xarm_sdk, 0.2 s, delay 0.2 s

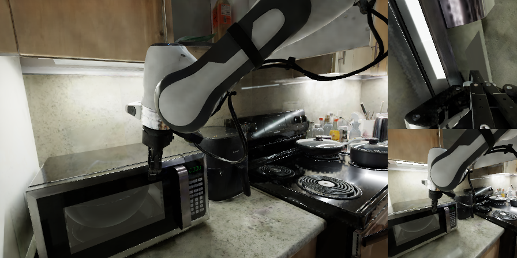R 644 292 251, 38 2 -92, -86 37 -35, 0. Camera 163 485 455, 80 -58 -15, -59 -81 -5
arm.set_servo_cartesian([643.5, 291.9, 251.3, -159.4, 8.8, -109.8])
arm.set_gripper_position(3)

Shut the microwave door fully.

arm.set_servo_cartesian([659.5, 289.4, 248.7, -159.2, 7.2, -110.8])
